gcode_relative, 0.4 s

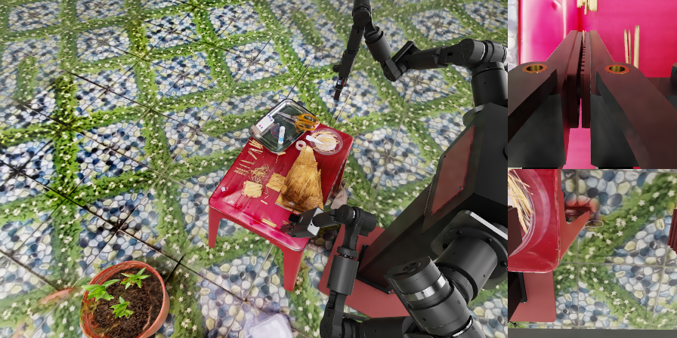R 438 -429 169, -2 2 -100, 2 -100 -2, 86. L 401 215 23, 46 -1 -89, -2 -100 1, 1. Camera 305 681 1192, 24 -48 -85, -89 -46 1

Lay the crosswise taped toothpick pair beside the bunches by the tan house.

T2 G91 G1 X-0.9 Y-1.6 Z-1.1 A0.1 B0.1 C0.0 S12.1
